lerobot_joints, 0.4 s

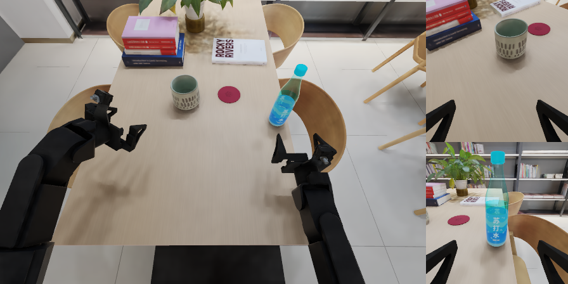R joints 18 3 1 -103 -2 -1 -6, 485 -208 110, 100 1 1, 1 -100 1, 99. L joints -2 -27 3 104 25 -26 -40, 534 262 128, 78 -35 -52, -48 -87 -12, 99. Torso joints 60. Base. Camera 217 26 558, 49 0 -87, 0 -100 0
{"right_j1.pos": 18.1, "right_j2.pos": 2.6, "right_j3.pos": 0.7, "right_j4.pos": -102.9, "right_j5.pos": -1.9, "right_j6.pos": -0.8, "right_j7.pos": -5.8, "right_grip.pos": 99, "left_j1.pos": -2.4, "left_j2.pos": -27.2, "left_j3.pos": 2.9, "left_j4.pos": 103.6, "left_j5.pos": 25.2, "left_j6.pos": -25.7, "left_j7.pos": -40.5, "left_grip.pos": 99, "t1.pos": 60.0, "forward.pos": 0.0, "left.pos": 0.0, "turn_left.pos": 0.0}

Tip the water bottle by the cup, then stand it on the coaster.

{"right_j1.pos": 16.2, "right_j2.pos": 2.6, "right_j3.pos": 0.7, "right_j4.pos": -99.9, "right_j5.pos": -1.9, "right_j6.pos": -0.8, "right_j7.pos": -7.1, "right_grip.pos": 99, "left_j1.pos": -2.4, "left_j2.pos": -27.2, "left_j3.pos": 2.9, "left_j4.pos": 103.6, "left_j5.pos": 25.2, "left_j6.pos": -25.7, "left_j7.pos": -40.5, "left_grip.pos": 99, "t1.pos": 60.0, "forward.pos": 1.0, "left.pos": 0.1, "turn_left.pos": 0.0}
